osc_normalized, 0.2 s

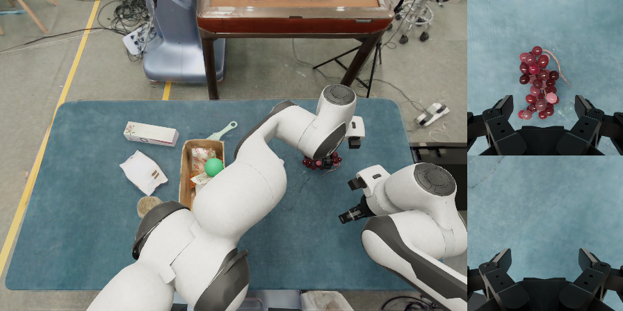R 394 -386 118, -1 0 -100, 39 -92 0, 85. L 597 -315 99, -1 -21 -98, -100 4 1, 78. Camera 236 -25 889, 40 2 -92, 4 -100 0

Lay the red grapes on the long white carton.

[0.000, 0.000, 0.000, 0.000, 0.000, 0.000, -1.00, 0.011, -0.024, -0.110, 0.002, -0.001, -0.023, -0.84]
